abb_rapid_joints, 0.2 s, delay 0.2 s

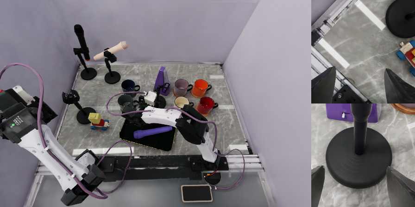R joints 63 123 90 -51 76 81, 325 -1 113, 89 -40 -23, -41 -91 2, 66. L joints 45 53 81 -74 1 0, 138 446 301, 50 49 -72, 71 -71 1, 52. Camera -124 7 858, 51 -3 -86, -2 -100 2
T_ROB_R: MoveAbsJ [63.4,122.6,89.6,-50.7,75.9,81.4], vmax, fine, tool0;
T_ROB_R: g_MoveTo 66.2;
T_ROB_L: MoveAbsJ [45.2,52.9,80.7,-73.9,1.4,-0.1], vmax, fine, tool0;
T_ROB_L: g_MoveTo 51.9;

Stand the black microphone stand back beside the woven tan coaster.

T_ROB_R: MoveAbsJ [63.4,122.6,90.3,-51.9,76.8,82.2], vmax, fine, tool0;
T_ROB_R: g_MoveTo 66.3;
T_ROB_L: g_MoveTo 51.6;
